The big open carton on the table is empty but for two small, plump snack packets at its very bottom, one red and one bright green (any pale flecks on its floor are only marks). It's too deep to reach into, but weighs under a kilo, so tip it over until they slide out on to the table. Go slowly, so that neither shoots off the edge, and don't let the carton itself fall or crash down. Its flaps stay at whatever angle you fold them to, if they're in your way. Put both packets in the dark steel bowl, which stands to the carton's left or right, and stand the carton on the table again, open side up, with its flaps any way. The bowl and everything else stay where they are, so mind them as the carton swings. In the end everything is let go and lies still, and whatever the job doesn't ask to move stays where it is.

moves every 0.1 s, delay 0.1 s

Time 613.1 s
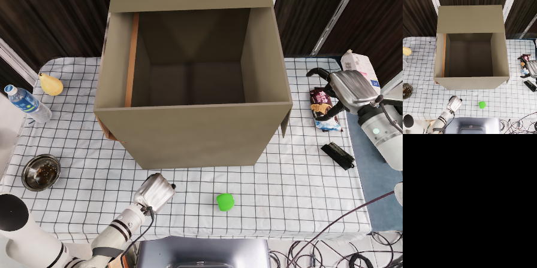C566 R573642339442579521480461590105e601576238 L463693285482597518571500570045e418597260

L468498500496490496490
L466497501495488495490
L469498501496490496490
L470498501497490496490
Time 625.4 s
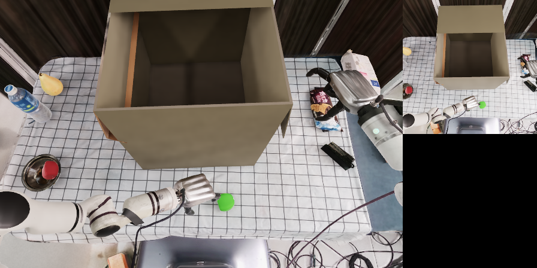C566 R573642339442579521480461590105e601576238 L499697277513596475588500548061e420597261

hold
hold
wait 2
L514499508498502499516
L527500515496503498516
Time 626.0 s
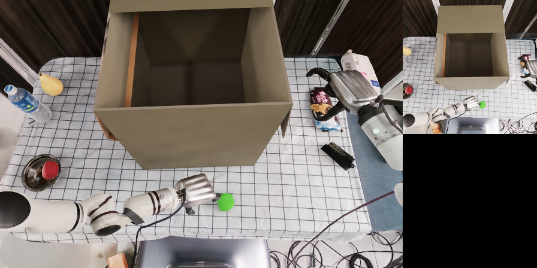C566 R573642339442579521480461590105e601576238 L501697278514596474588500547065e422598261

L530501516498505498509
L529508511497506499500
L528514510497506499500
L521512505499506499500
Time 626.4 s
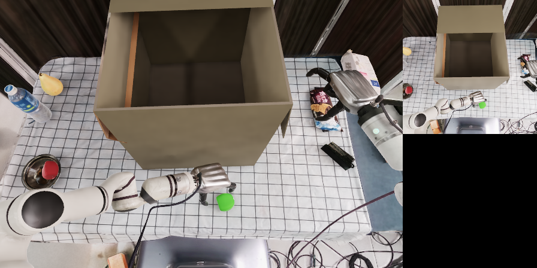C566 R573642339442579521480461590105e601576238 L513698285516593466589500545074e433601262

L510516500501504500500
L504520499
L502520497
L501515498
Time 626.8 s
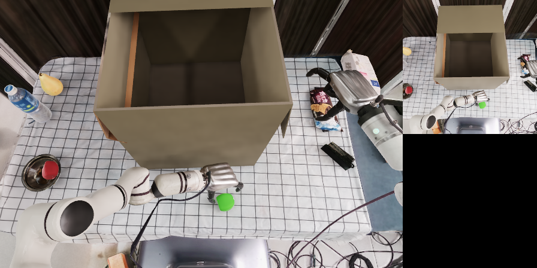C566 R573642339442579521480461590105e601576238 L517704286516593466591500541074e442608260

L500512498
L500511498
L500510498
L499508498
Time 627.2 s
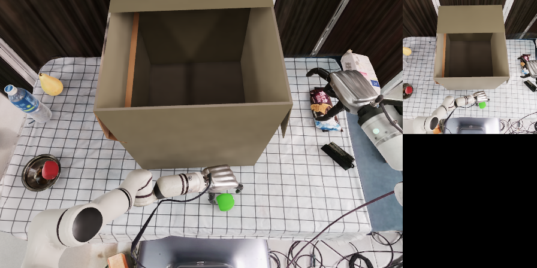C566 R573642339442579521480461590105e601576238 L518709286515593466591500541074e444613258

L499508498
L499508498
L499507497
L499504498
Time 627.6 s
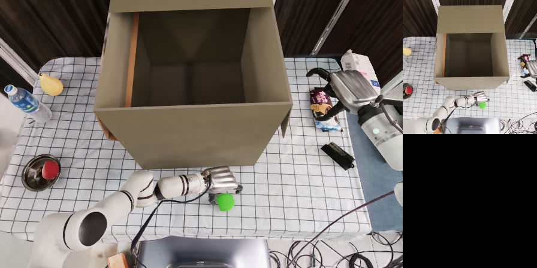C566 R573642339442579521480461590105e601576238 L518712286515593466591500541074e445616256

hold
hold
hold
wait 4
L501500498500500500460
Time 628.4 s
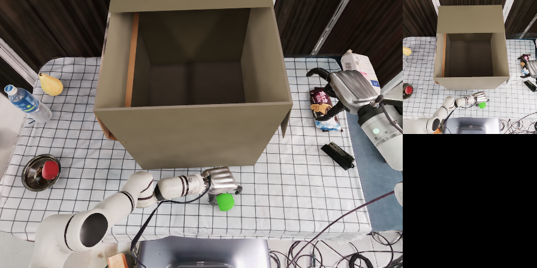C566 R573642339442579521480461590105e601576238 L518712285515593466591500541074e445617256

L501500497500500500460
L501499499500499500460
L500498503500499500460
L500498503500499499460
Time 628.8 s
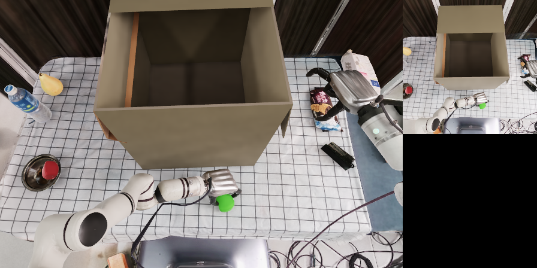C566 R573642339442579521480461590105e601576238 L518713284515593466591500541045e445617256

L500499502501500500460
hold
L501498502
L501499502
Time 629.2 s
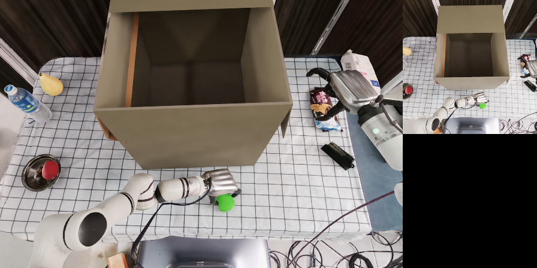C566 R573642339442579521480461590105e601576238 L518712284515593466591500541045e444617256

L501499501
hold
hold
hold
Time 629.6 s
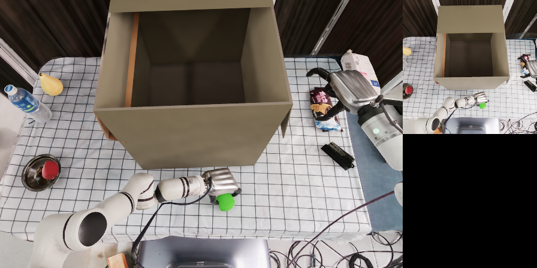C566 R573642339442579521480461590105e601576238 L518712284515593466591500541045e444616257

hold
L497483501501498500490
L494467500502497501490
L480461504503492501490
L466466504504488502490
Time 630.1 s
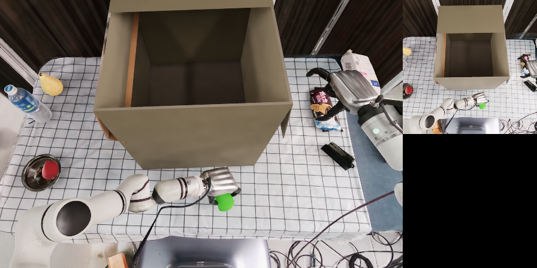C566 R573642339442579521480461590105e601576238 L516704284514594470591499542045e437608260

L460480502502486503490
L463488502500487502490
L464492501501489501490
L477496502501493501490
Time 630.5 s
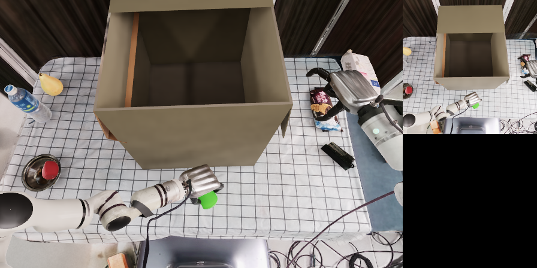C566 R573642339442579521480461590105e601576238 L501696284514597479584500555045e420599260

L477498501502493502490
L469497501504492503490
L462497502504489503490
L475498502503492502490
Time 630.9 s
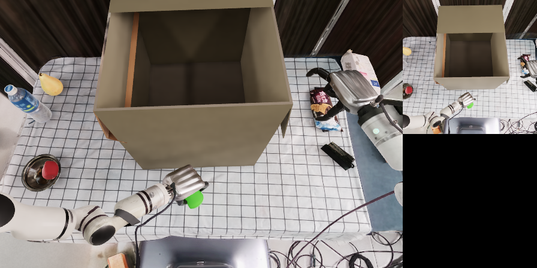C566 R573642339442579521480461590105e601576238 L490694285513598485578500563045e416595260

L476498501502493502490
L469498501504492504490
L461499502504490505490
L476499501502493502490
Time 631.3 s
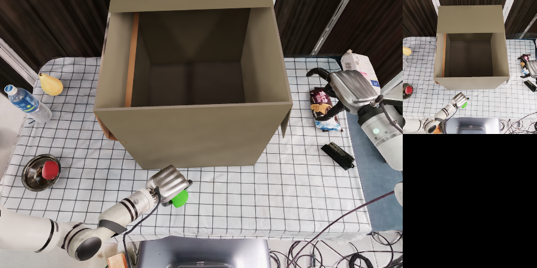C566 R573642339442579521480461590105e601576238 L479693285509599491571500571045e412593258

L475499501502493502490
L468499500503492504490
L461500501503490505490
L476499501502494503490
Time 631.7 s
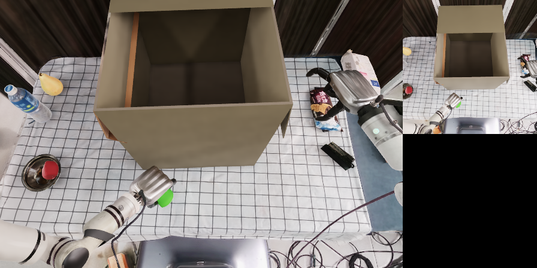C566 R573642339442579521480461590105e601576238 L467693285505600496563500578045e408592257

L476499500502494503490
L469499501503493504490
L460500501503491505490
L475499500502494503490
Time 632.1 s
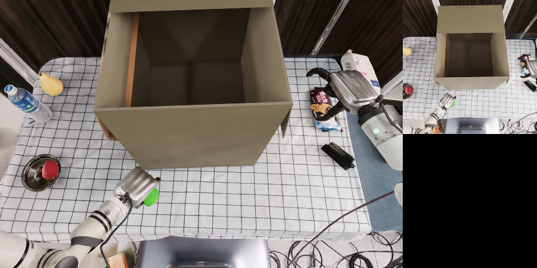C566 R573642339442579521480461590105e601576238 L456692286501600500555500583045e404592255

L476500500501494503490
L469499501502492504490
L460499501503490505490
L476500500502494503490
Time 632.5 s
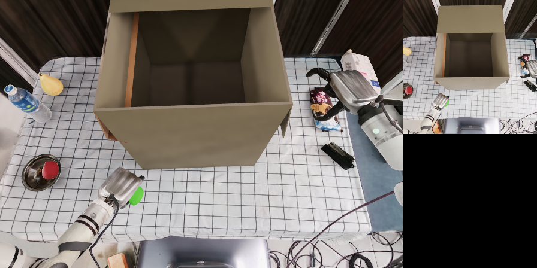C566 R573642339442579521480461590105e601576238 L444691286495600503547500589045e400592252

L476499500501494504490
L469498500501493505490
L461498501502491506490
L475499500501494504490
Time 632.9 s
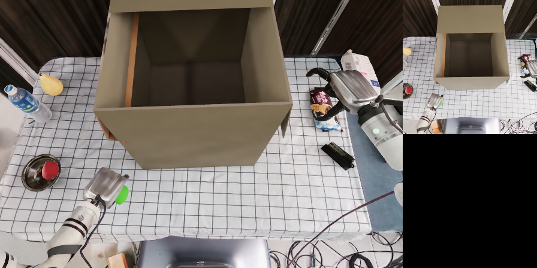C566 R573642339442579521480461590105e601576238 L433691287489599505538500593045e397591250

L476499500501493504490
L469497502502492505490
L462497503502490506490
L475498501501494504490
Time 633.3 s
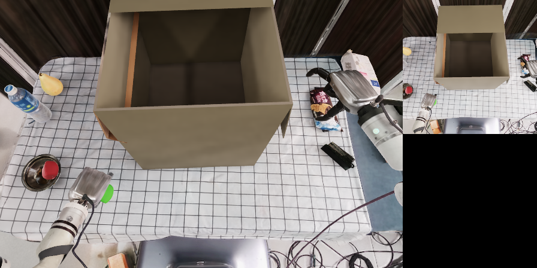C566 R573642339442579521480461590105e601576238 L421690288482598505528500596045e395591249

L476498502500493504490
L469496504501491506490
L463494506502490507490
L478496504501494504490
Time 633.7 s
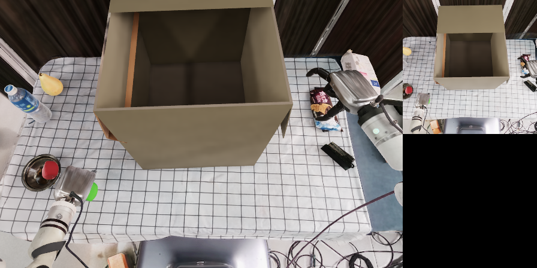C566 R573642339442579521480461590105e601576238 L410688289474596504517501599045e394590248

L477497504501493504490
L470496506501491506490
L463494507501490507490
L478496505500494504490
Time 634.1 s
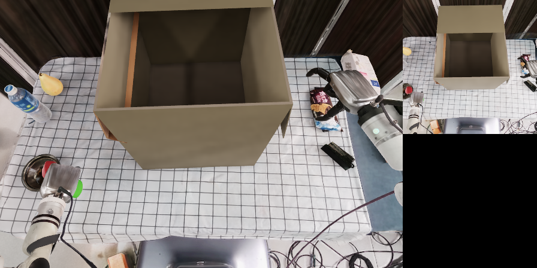C566 R573642339442579521480461590105e601576238 L398687291466594502506500600045e394589248

L479497505500494504490
L472497507500492505490e499498499
L464496508500490507490
L478498504500493504490
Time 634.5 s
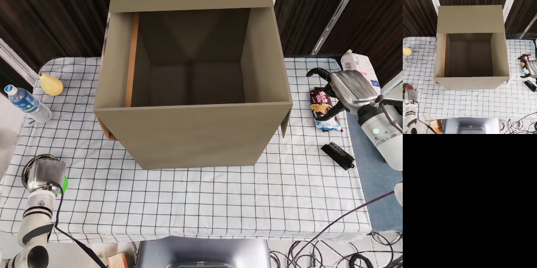C566 R573642339442579521480461590105e601576238 L387685294459591498495500600045e394587248

L479499505500493503490
L472499508499492505490
L465499508499490507490
L481500504499494503490
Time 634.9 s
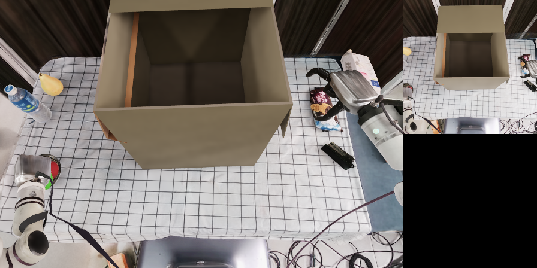C566 R573642339442579521480461590105e601576238 L375684297453588492483500599045e395587249

L481503505499494503490
L474504508498493505490
L474504507499493505490
L484504504499495502490
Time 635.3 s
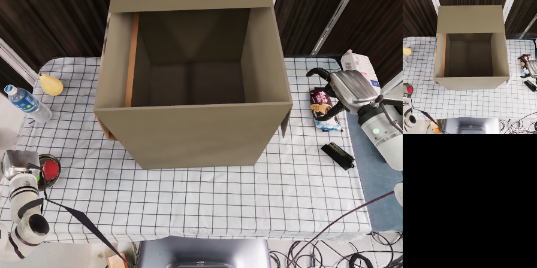C566 R573642339442579521480461590105e601576238 L365685300448585486473500596045e397588250

L486504503499496502490
L487504504499496502490
L489505503499497502490
L491504503499497501490
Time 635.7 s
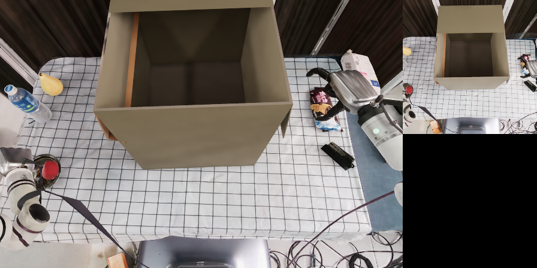C566 R573642339442579521480461590105e601576238 L359686302447583482468500595045e398590251

L493504502499498501490
L494503502499498501490
L495503501499498501490
L494503502
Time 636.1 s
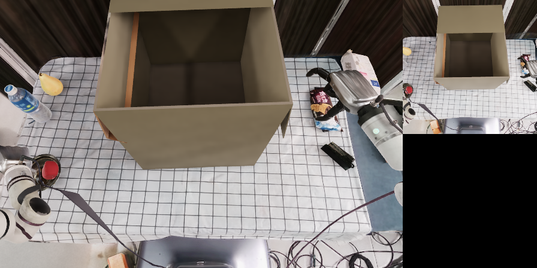C566 R573642339442579521480461590105e601576238 L355687303446582479464500593045e399592251

L494503502499498501490
L495502499
L499502499
hold
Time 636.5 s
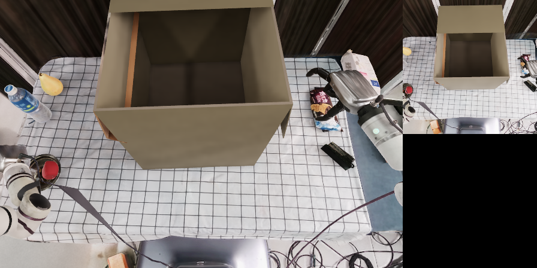C566 R573642339442579521480461590105e601576238 L353687303446581478462500593045e399594252

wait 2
L500514499
L500524499
L501524497
L500518498
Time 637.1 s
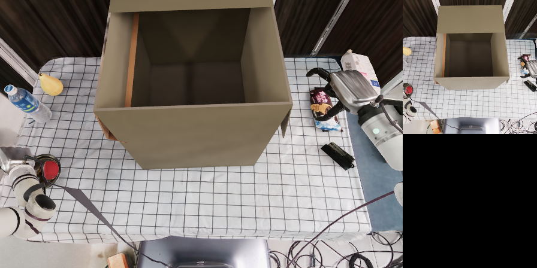C566 R573642339442579521480461590105e601576238 L354693304446581478462500593045e400599252

L499516499
L500516498
L500510499
L500507499
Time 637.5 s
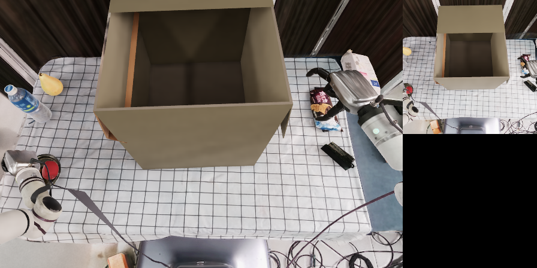C566 R573642339442579521480461590105e601576238 L354699303446581477462500593045e401605251

L499507499
L500509498
L500508499
L500508499
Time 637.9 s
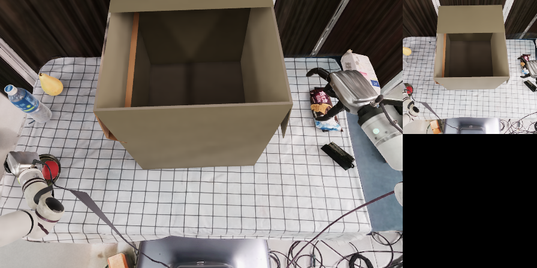C566 R573642339442579521480461590105e601576238 L354702303446581478462500593045e402608251

L499508499
L499505499
L500502499
hold
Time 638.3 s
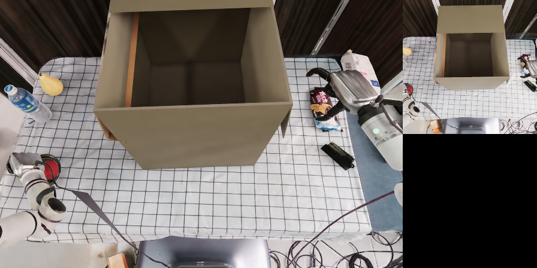C566 R573642339442579521480461590105e601576238 L354704303446581477462500593045e403610250

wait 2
L499500499500501501527
L499500499500501501527
L500501499500500500522
L500501500500500500506
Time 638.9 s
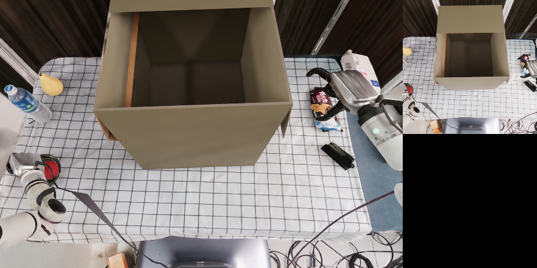C566 R573642339442579521480461590105e601576238 L353704303445581478463500593059e403610250

hold
hold
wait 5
L502490501
L505481502
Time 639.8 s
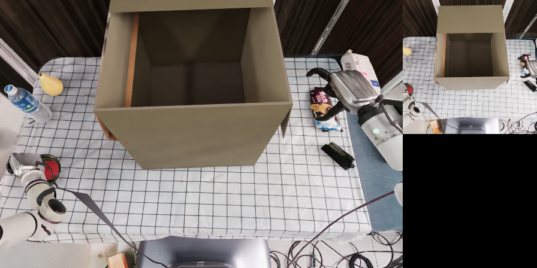C566 R573642339442579521480461590105e601576238 L354704303445581477463501593061e402609250

L504465506502500499500
L504458506503499496500
L503455496505499492500
L505456485506500489500
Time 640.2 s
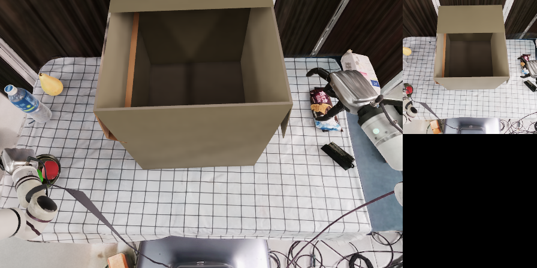C566 R573642339442579521480461590105e601576238 L356692303450584479463501593061e399596250

L504461472506500488500
L505465465507500487500
L503478469505500490500
L500488481503500494500
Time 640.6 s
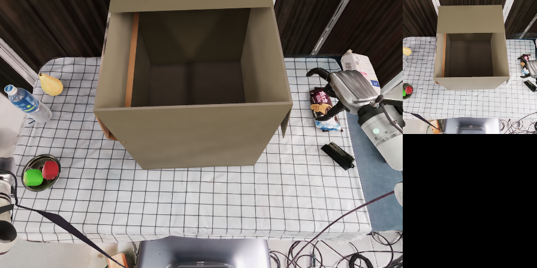C566 R573642339442579521480461590105e601576238 L360678291467593486463501593061e389577241

L502494487502500496500
L502495489502500497500
L501495492502500497500
L500495494
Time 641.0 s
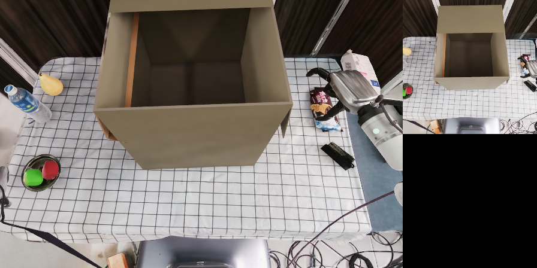C566 R573642339442579521480461590105e601576238 L361676284473596488462501593061e385573235

L501496495501500498500
L502497495502500498500
L500497494502500498500
L501497495
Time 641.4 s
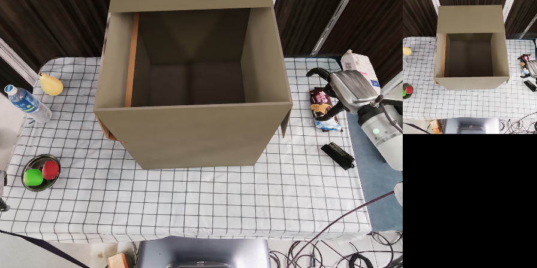C566 R573642339442579521480461590105e601576238 L361675282476597490462500593061e384571232

L499497498
L500498500
L499498501
L499498501
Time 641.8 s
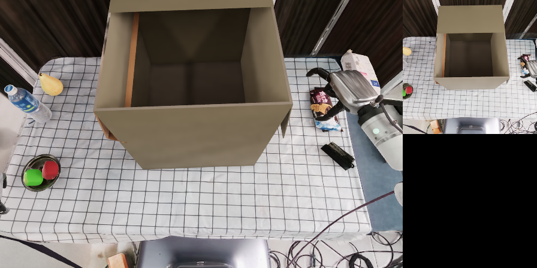C566 R573642339442579521480461590105e601576238 L361675281477597490462500593061e383571231

L499498501
L499498501
hold
hold
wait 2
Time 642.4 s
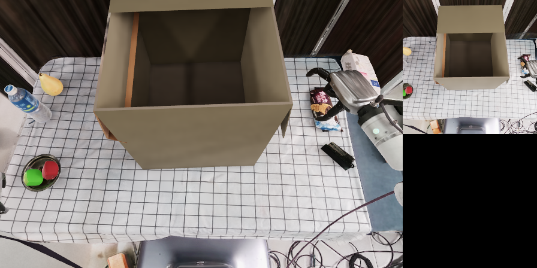C566 R573642339442579521480461590105e601576238 L361675281477597491462500593061e383571231

hold
hold
hold
hold
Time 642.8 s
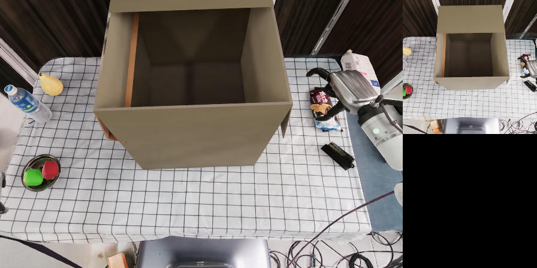C566 R573642339442579521480461590105e601576238 L361675281477597491462500593061e383571231

hold
hold
hold
hold
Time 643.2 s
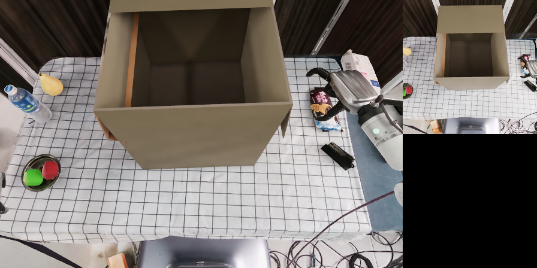C566 R573642339442579521480461590105e601576238 L361675281477597491462500593061e383571231

done
